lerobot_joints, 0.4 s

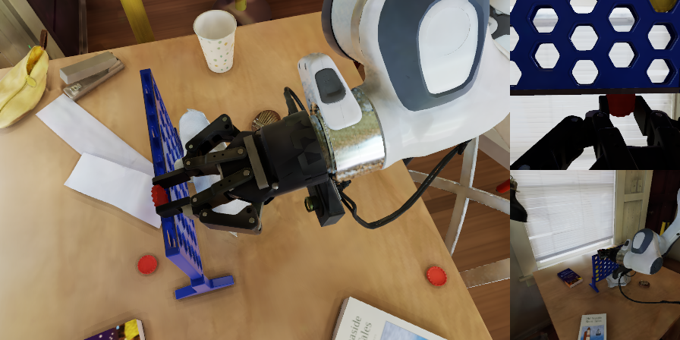R joints -41 21 43 -129 -143 123 148, 695 -79 261, 86 -47 -20, 48 88 1, 31. Camera 714 81 587, -30 -32 -90, -73 68 -1
{"j1.pos": -41.1, "j2.pos": 21.3, "j3.pos": 43.2, "j4.pos": -129.3, "j5.pos": -143.4, "j6.pos": 122.9, "j7.pos": 148.1, "grip.pos": 34}

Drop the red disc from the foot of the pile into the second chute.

{"j1.pos": -41.2, "j2.pos": 21.4, "j3.pos": 43.2, "j4.pos": -128.9, "j5.pos": -143.3, "j6.pos": 123.1, "j7.pos": 147.5, "grip.pos": 0}
